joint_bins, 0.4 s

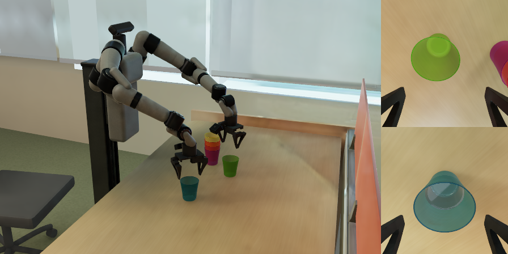R joints -57 57 -69 -81 -26 -26 -58, 436 -306 110, 0 0 -100, 72 70 0, 89. L joints -57 8 -60 -69 -30 16 -82, 532 -27 152, 1 1 -100, -85 53 0, 89. Camera 941 -1727 863, -31 89 -34, 94 33 0

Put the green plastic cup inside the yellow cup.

128 128 128 128 128 128 128 254 140 110 133 158 115 121 137 255
